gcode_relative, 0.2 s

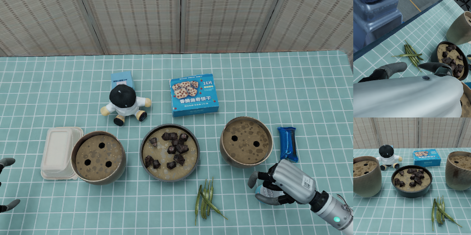R 295 -226 151, -21 74 -64, 74 55 39, 19, tips 1 105 118, -9 126 142, -13 84 77, -31 89 70, -47 89 61. L 334 414 173, 46 -36 -81, 88 4 48, 96, tips -1 70 144, 10 156 152, 17 85 87, 30 82 75, 47 84 65. Camera 220 -23 861, 39 0 -92, -3 -100 -1

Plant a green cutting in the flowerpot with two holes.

T1 G91 G1 X1.1 Y17.0 Z-5.6 A-6.1 B-4.5 C8.8 S18.4
T2 G91 G1 X0.0 Y0.0 Z0.0 A0.0 B0.0 C0.0 S95.2
